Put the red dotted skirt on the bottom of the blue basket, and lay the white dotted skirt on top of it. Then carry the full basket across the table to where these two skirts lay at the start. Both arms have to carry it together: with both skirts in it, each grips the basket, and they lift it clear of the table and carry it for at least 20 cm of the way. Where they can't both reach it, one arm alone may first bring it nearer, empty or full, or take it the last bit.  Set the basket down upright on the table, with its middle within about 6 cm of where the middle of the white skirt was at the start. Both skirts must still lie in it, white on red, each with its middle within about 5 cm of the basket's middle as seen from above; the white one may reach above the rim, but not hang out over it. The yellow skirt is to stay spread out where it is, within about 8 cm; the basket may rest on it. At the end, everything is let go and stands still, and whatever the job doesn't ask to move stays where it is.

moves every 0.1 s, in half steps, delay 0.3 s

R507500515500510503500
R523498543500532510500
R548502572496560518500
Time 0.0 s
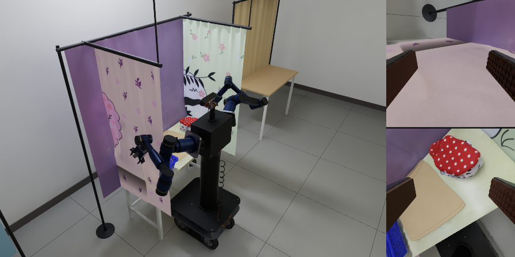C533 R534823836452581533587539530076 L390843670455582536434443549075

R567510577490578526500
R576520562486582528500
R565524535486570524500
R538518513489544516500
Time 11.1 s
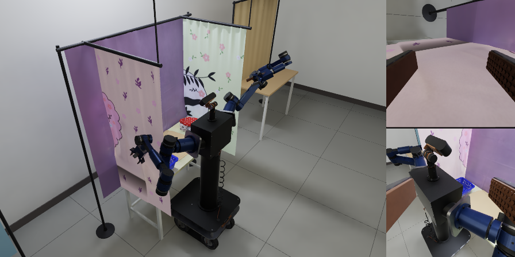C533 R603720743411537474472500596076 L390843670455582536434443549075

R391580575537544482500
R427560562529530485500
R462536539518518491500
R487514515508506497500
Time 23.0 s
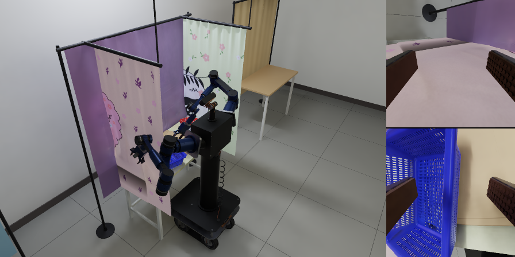C533 R461869775443582495568550554074 L390843670455582536434443549075

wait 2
R495500514499506498500
R484506551504518495500
R473512599507536489500
R472514643507552487500
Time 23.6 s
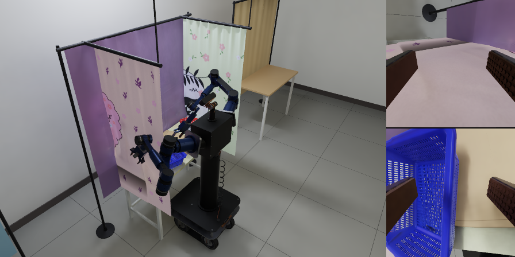C533 R461868776443582497568549554074 L390843670455582536434443549075

R483514670507564482500
R503510687508574478500
R527504689509578475500
R552498675506580475500
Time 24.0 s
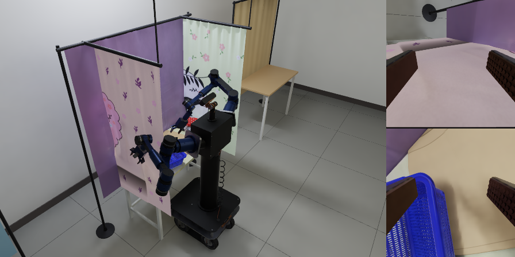C533 R457869801453586518585540533074 L390843670455582536434443549075

R572490654503582475500
R582482629500578474500
R584478599499570476500
R580476570498562478500
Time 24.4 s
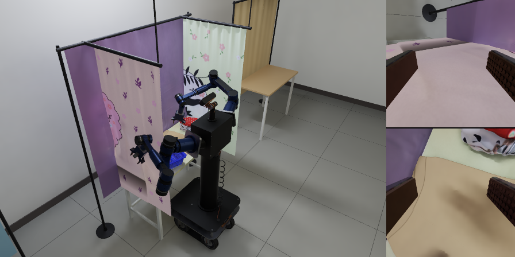C533 R465870840488590541595523479074 L390843670455582536434443549075

R568476546498552481500
R551480526497538487500
R528488514497520492500
R509496505498506497500
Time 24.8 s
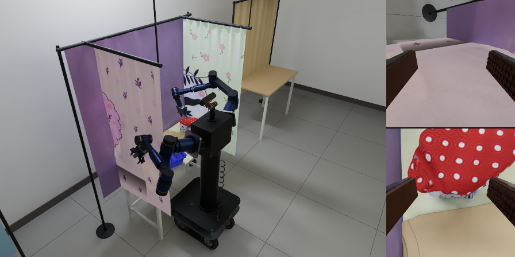C533 R483865859524590537575507434074 L390843670455582536434443549075

hold
hold
hold
hold
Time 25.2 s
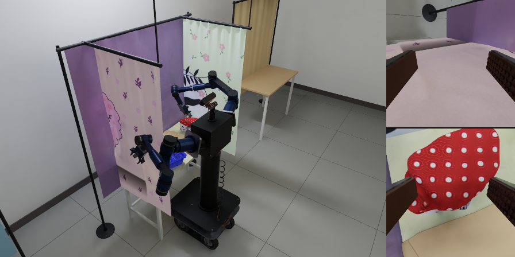C533 R489863862533589532566502425074 L390843670455582536434443549075

R512532516
R538590546501502502500
R550602552
R534552527
R511510507
hold
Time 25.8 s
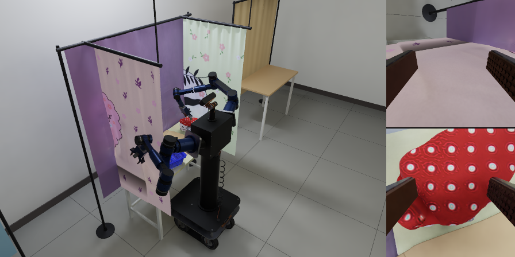C533 R493874867533589532566503425074 L390843670455582536434443549075

hold
hold
hold
hold
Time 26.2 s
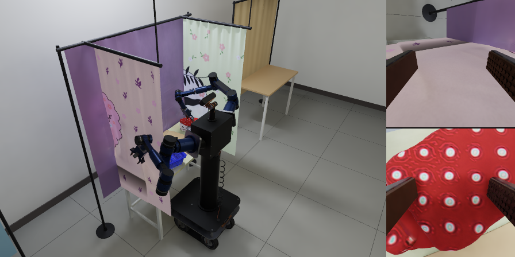C533 R496878869534589532565502424074 L390843670455582536434443549075

hold
R500504500
R500508500
R500510500
R501508502
R501506502
R500506500
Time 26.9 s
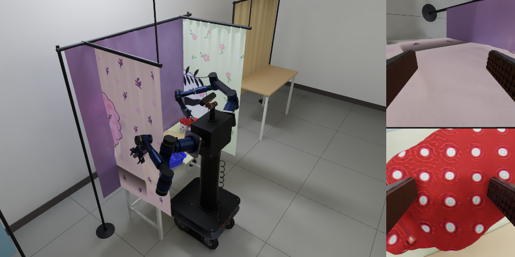C533 R496879869533589532565503424074 L390843670455582536434443549075

R500506500
R500506500
R500506500
R500504500
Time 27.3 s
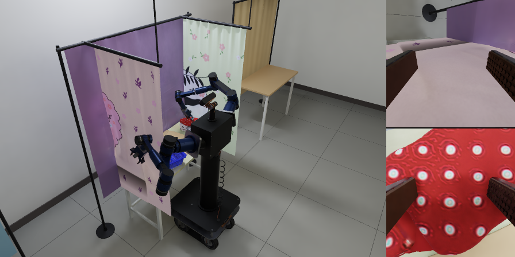C533 R496880870533589532566503424074 L390843670455582536434443549075

R502504499
R501506502
R501506502
R500506500
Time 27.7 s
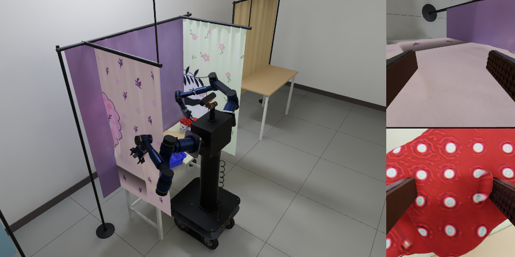C533 R496881870533589532565503424074 L390843670455582536434443549075

R500506500
R500504500
R502504499
hold
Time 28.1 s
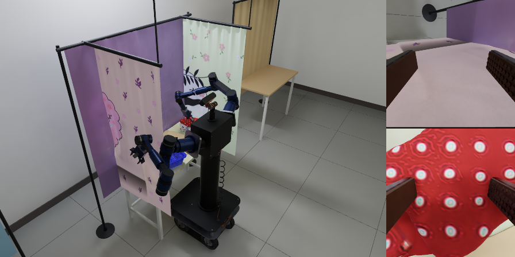C533 R496882870533589532565503424075 L390843670455582536434443549075

hold
hold
hold
R500500500498500501460
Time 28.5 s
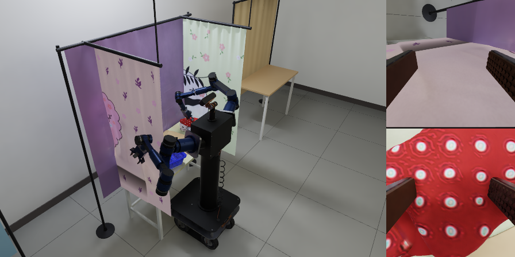C533 R496882870533589532565503424075 L390843670455582536434443549075

R500500500498500501460
R500500500500500500460
R499502493499498498460
R498504491497498500460
R498496494500500500468
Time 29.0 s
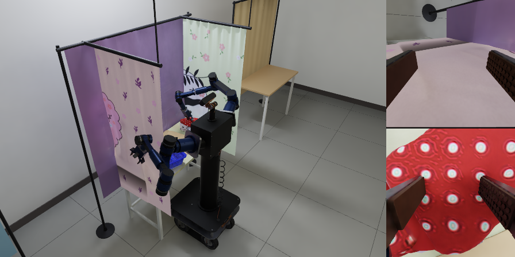C533 R496881870533589532565503424051 L390843670455582536434443549075

R497498492498500501470
R499498498500500500470
R500498500500500500470
hold
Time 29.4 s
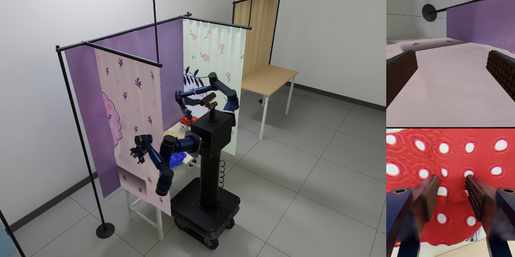C533 R496881870533589532565503424031 L390843670455582536434443549075

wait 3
R500500500500500500540
R500500500500500500540
R500500500500500500540
R500500500500500500522
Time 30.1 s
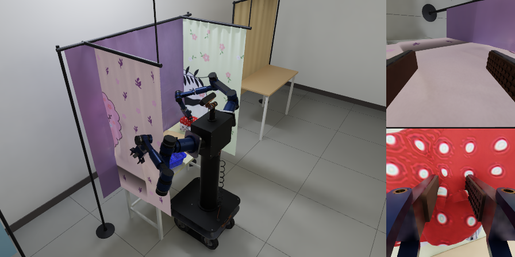C533 R496880870533589532565503424032 L390843670455582536434443549075

R500500500500500500507
hold
hold
hold
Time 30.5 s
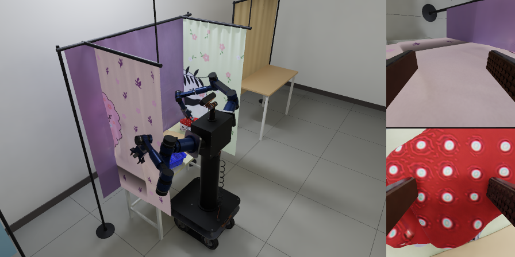C533 R496880870533589532565503424073 L390843670455582536434443549075

hold
hold
hold
hold
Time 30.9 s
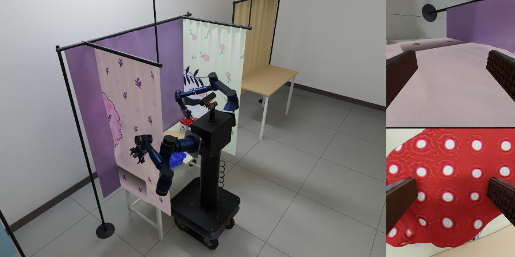C533 R496880870533589532565503424074 L390843670455582536434443549075

R504496495
R512488483
R514484482
R507490492
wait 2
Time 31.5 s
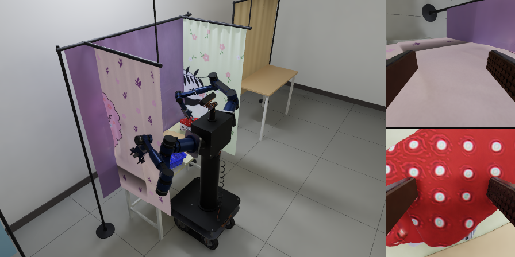C533 R498880867533589531565502424074 L390843670455582536434443549075

hold
hold
hold
hold
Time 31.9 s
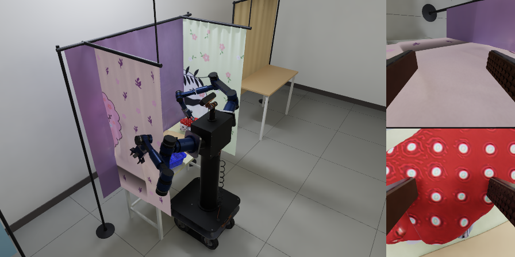C533 R498879867533589531565502424074 L390843670455582536434443549075

hold
R500504500
R500508500
R503510500
R501508502
R501506502
R500506500
R500506500
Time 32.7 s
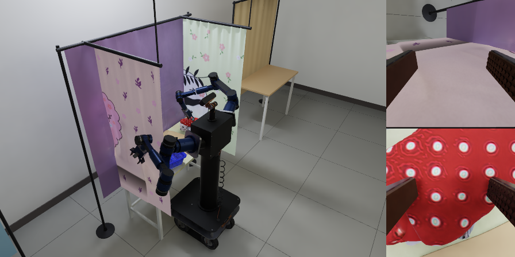C533 R498880867533589531565503424074 L390843670455582536434443549075

R500506500
R501506502
R501504502
R500504500
